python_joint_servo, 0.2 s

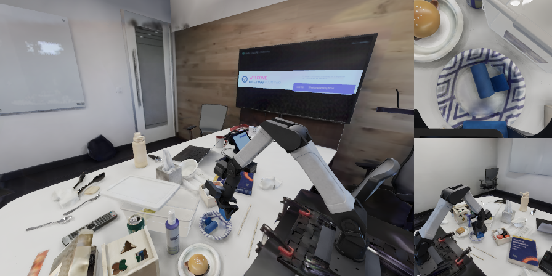R joints -2 135 79 -25 -23 -69, 415 15 71, 16 39 -91, 93 -36 0, 56. Camera 87 534 648, 62 -71 -34, -75 -66 3
arm.servo_j([-0.035, 2.351, 1.371, -0.435, -0.406, -1.202])
arm.gripper.move(0.056)

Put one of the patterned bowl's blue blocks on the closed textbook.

arm.servo_j([-0.141, 2.265, 1.410, -0.499, -0.461, -1.200])
arm.gripper.move(0.016)
